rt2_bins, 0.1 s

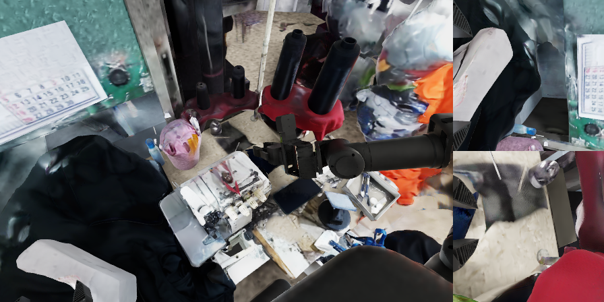R 482 -296 36, 74 0 -67, -13 -98 -14, 37. L 365 327 190, 92 -27 -29, -28 -96 -1, 94. Camera 165 53 699, 47 -30 -83, -53 -85 0

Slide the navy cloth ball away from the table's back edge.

0 126 127 128 128 130 126 157 128 128 128 128 128 128 0
